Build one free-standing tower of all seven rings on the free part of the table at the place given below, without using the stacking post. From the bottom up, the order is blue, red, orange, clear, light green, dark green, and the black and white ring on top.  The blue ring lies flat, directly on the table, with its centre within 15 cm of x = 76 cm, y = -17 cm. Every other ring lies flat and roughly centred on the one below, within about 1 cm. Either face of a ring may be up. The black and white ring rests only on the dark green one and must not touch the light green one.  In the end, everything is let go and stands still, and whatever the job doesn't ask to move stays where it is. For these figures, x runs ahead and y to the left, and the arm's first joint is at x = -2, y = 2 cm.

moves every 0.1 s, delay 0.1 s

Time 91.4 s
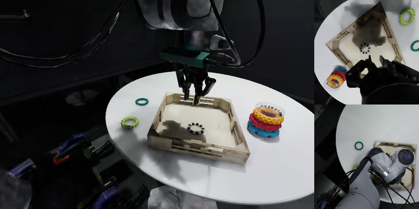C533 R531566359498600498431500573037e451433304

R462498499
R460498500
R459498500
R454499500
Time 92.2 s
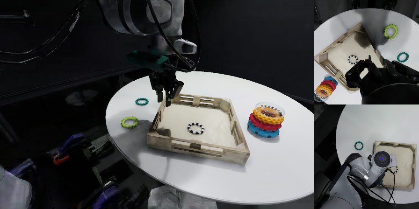C533 R507569360498600498431500573037e440428300

R464498500
R463498500
R462498500
R457499501
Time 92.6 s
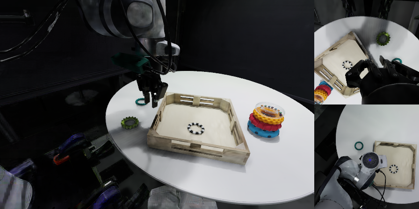C533 R495570361498600498431500572038e436426298

R465498501
R465502501
R465506500
R465509500
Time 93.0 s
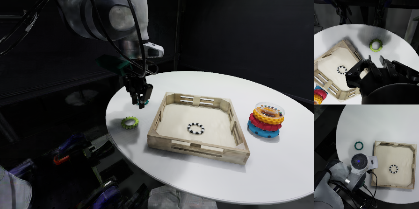C533 R484572362498600498431500572038e432425297

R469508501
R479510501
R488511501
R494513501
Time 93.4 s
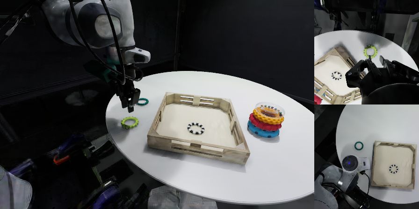C533 R474576362499600499431500572038e430425298

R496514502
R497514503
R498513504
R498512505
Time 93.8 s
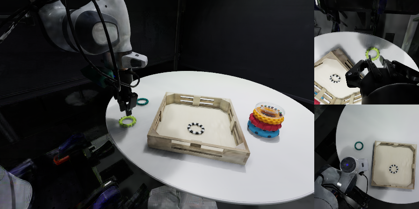C533 R473579361499600499431500572038e431425299

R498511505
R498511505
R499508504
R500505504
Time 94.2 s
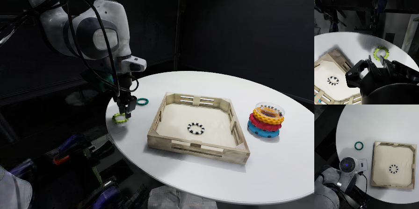C533 R472582361499600499431500572038e433426302

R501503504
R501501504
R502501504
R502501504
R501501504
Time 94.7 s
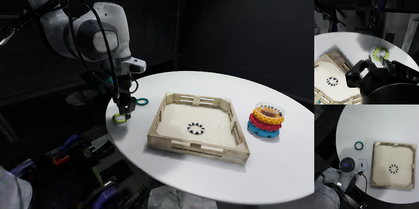C533 R472583361499600499431500573038e433426302

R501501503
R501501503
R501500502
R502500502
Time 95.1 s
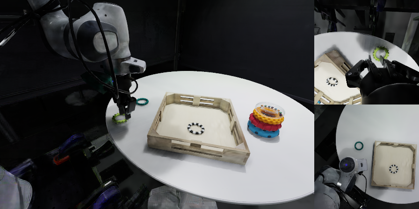C533 R472583362500600499432500573038e434427303

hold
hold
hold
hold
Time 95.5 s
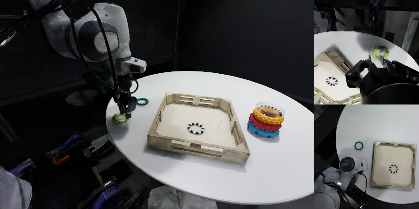C533 R472583362500600500432500573038e434427303

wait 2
R492494505
R485489510
R480485514
R483485510
R484490508
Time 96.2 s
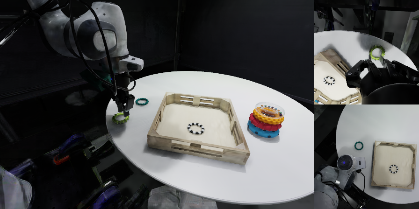C533 R469582366500600500431500573038e433427303

R486496505
R486500504
R487501504
R488503504
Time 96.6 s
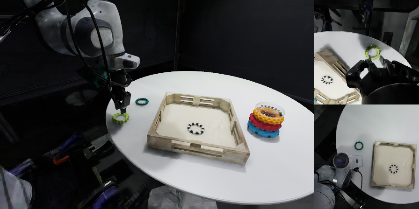C533 R466581368500600500432500573038e432426303

R489504504
R490505505
R490506506
R492504505
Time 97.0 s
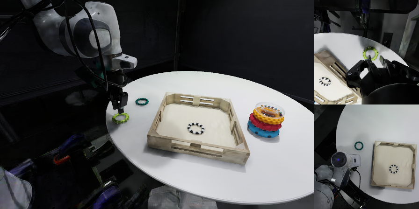C533 R463582369500600500432500573038e432427304

R495503504
R497501503
R498501502
R498500502
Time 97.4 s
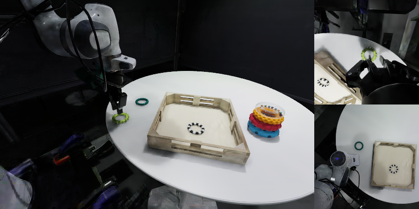C533 R462583370499600499432500573038e432427306

R498500502
R498500501
hold
hold
hold
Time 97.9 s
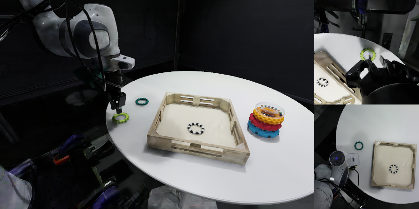C533 R461583371499600499432500573038e432427306

hold
hold
hold
hold
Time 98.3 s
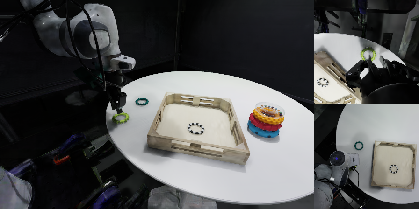C533 R462583370500600499432500573038e432427306

hold
R499507499
R500513499
R500517498
R499519498
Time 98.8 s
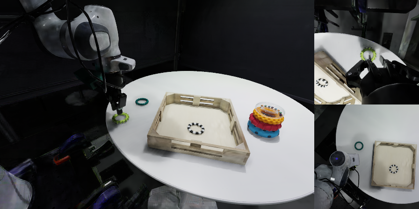C533 R462585370500600500432500573038e432428307

R499514498
R500508500
R500503501
hold
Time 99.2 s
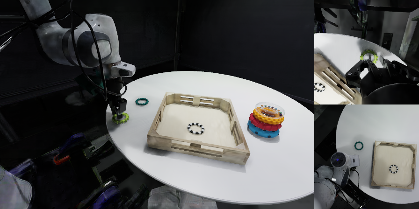C533 R461589370499600499431500573038e435430310

R501499502
R501499502
R501499501500500499462
R501499501500500499462
